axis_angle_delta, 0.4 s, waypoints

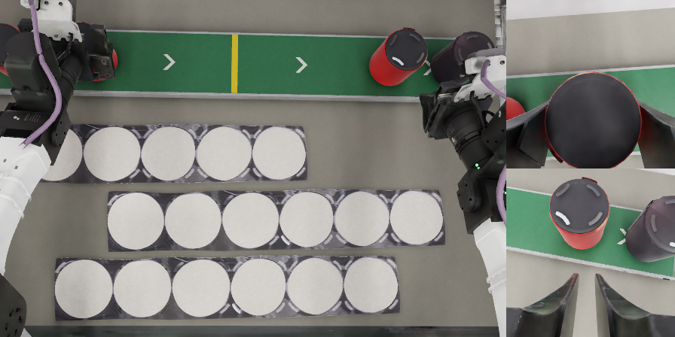R 503 -339 163, 84 13 -53, 15 -99 -1, 19. L 604 267 107, 86 -5 -51, -6 -100 0, 80. Camera 303 -12 878, 10 -3 -99, 1 -100 3

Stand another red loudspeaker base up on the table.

right position: -7.6 -1.3 -2.7; rotation: -0.13 0.98 0.15 10.8; gripper: 1.8
left position: -0.1 -0.1 3.3; rotation: 0.07 -0.23 -0.97 0.4; gripper: 6.0
